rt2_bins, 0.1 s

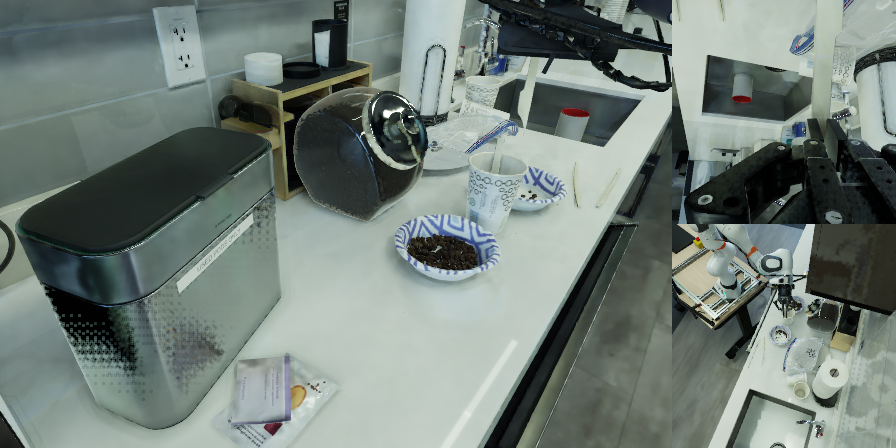R 582 -41 271, 53 -59 -61, 74 68 -1, 11. Camera 78 571 401, 75 -38 -54, -45 -89 1

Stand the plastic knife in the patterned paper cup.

0 125 133 130 125 125 129 254
